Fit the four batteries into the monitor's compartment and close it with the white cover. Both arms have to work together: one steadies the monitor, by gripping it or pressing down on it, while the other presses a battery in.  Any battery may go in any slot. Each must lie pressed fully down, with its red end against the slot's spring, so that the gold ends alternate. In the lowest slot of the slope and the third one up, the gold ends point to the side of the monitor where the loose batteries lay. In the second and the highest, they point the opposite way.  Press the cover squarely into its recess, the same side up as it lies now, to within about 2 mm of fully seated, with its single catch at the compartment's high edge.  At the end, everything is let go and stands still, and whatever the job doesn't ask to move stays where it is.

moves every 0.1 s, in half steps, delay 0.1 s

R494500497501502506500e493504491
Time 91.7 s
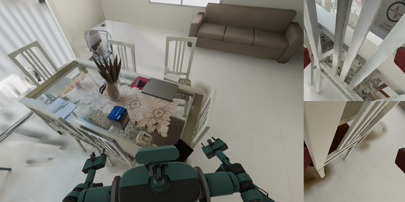C550 R603761365494562578586464535086e655747261 L392762348491536593593469521086e419755213

R473502491504510522500e469514465
R453504483506520541500e442522436
R446502475507528555500e419516408
R451496467508534561500e401502386
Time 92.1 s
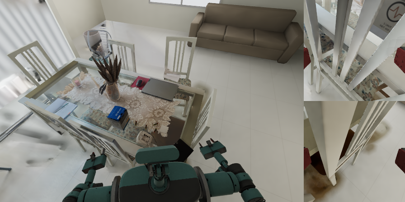C550 R597761363490557581596483523086e646749251 L392762348491536593593469521086e419755213

R461490464508536559500e389484379
R473486463507536553500e386470388
R483486466504534543500e397460407
R491490473503526530500e416462432
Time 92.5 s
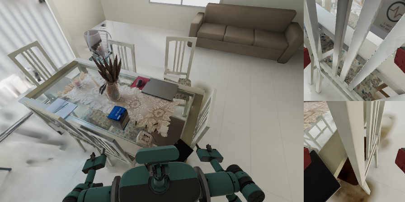C550 R590758355491548587597524497086e626745228 L392762348491536593593469521086e419755213

R493492485502514518500e450472459
R497498494501506506500e479490486
R496498500
R496498502
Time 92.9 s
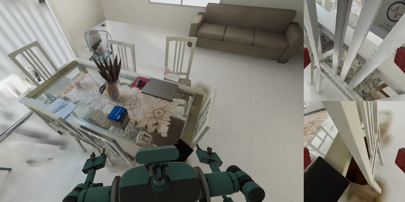C550 R590757352495546589593534487086e616740220 L392762348491537593593469521086e419755213

R496498500
R496498500
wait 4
R498500502500500502500e504502502
R490500503499500508500e505506507
R479498508501498512500e505510511
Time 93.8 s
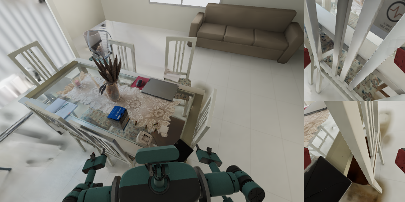C550 R589757352494546589592536487086e616741221 L392762348491537593593469521086e419755213

R471496511502498518500e505516515
R462494514502500524500e506520521
R452494515501498528500e509526527
R444492517501496534500e511526531
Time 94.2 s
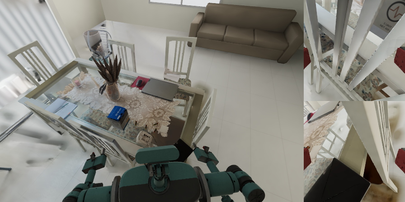C550 R582756355487543589586551488086e617745225 L392762348491537593593469521086e419755213

R438492518500496538500e510530537
R432490517498496540500e512534543
R426488517496494542500e511536549
R422484516494492546500e513536555
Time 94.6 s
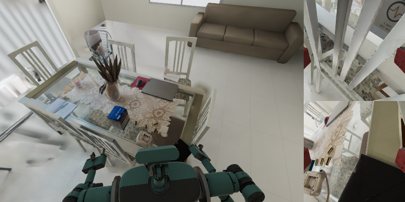C550 R567755359472538588567574490086e619751233 L392762348491537593593469521086e419755213

R420484512492492545500e514534560
R419486510490490545500e514532562
R417488506485488547500e514530566
R417486504481488546500e515528572
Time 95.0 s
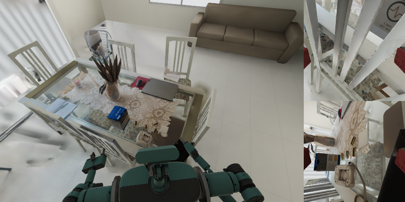C550 R552752361456532584541590487086e621758244 L392762348491537593593469521086e419755213

R420488500480488542500e515526576
R424492499476486540500e514520578
R426494497474486540500e514518580
R428496495470488537500e514512582
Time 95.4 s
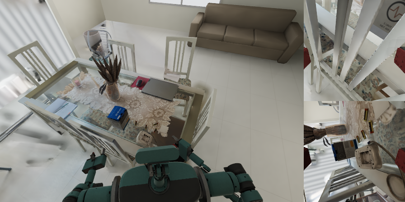C550 R532750361437526573506595471086e624764262 L392762348491537593593469521086e419755213

R436502494469488531500e512508584
R442506494467488529500e514502582
R448510495463488527500e514498582
R454514496462490522500e512494580
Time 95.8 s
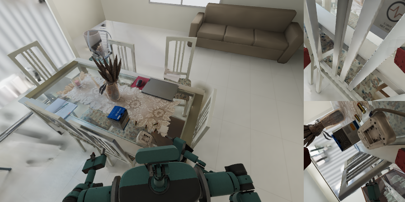C550 R518750360424525560486583447086e627765280 L392762348491537593593469521086e419755213

R460516498462494518500e512490578
R468518501462496516500e513486576
R474520503462498514500e513482570
R479522508463500510500e511480567
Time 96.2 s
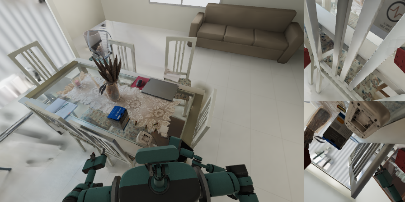C550 R509754359418530548477560424086e630763296 L392762348491537593593469521086e419755213

R485522511463500508500e512478563
R491520513465502507500e512476559
R494520516467504505500e511474553
R498520518469506505500e511474549
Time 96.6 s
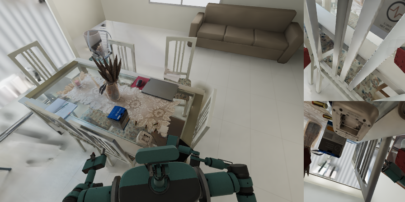C550 R506759361416536540472534410086e632758309 L392762348491537593593469521086e419755213

R500518518472508503500e510474545
R502516518474508501500e508476539
R504512517476508502500e509478533
R506512517480506502500e507480527
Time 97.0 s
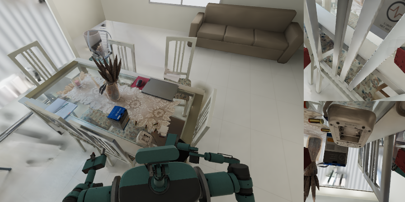C550 R506762364417542536466513407086e634753318 L392762348491537593593469521086e419755213

R507510515484506500500e508482523
R505508513486506501500e504486518
R503504510490504501500e503490512
R503504506e503494508
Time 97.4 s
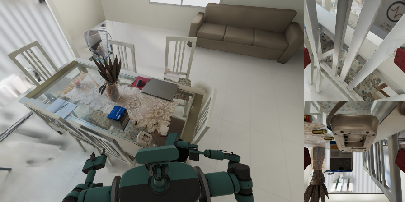C550 R507764367418545535462501408086e635750323 L392762348491537593593469521086e419755213

Re502496502
hold
hold
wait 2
L500474502506508497460
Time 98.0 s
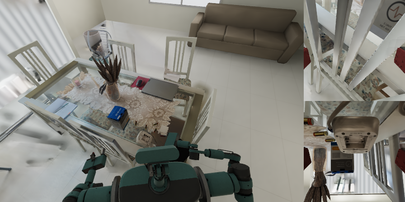C550 R507764368418546534461500408086e635749323 L392762348491537593593469521086e417754213

L497448506515516495460
L495430508520522496460
L495418508523526492474
L497412508523526492488
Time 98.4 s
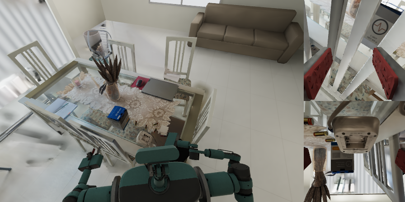C550 R507764368418546534461500408086e635749324 L391750350504525597593464505036e398751210

L497412508523528494500
L497414508525528494500e351406503
L497414508525528494500
L497414508523528494500
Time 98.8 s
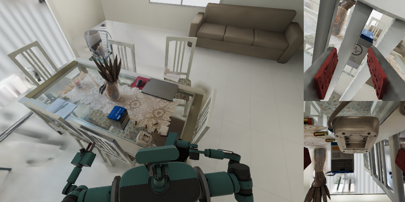C550 R507764368418546534461500408086e635749324 L390730352525505597589460479029e367734209

L497414508523528492500
L497414508523528492500
L497414508523526494500
L499412506525526494500
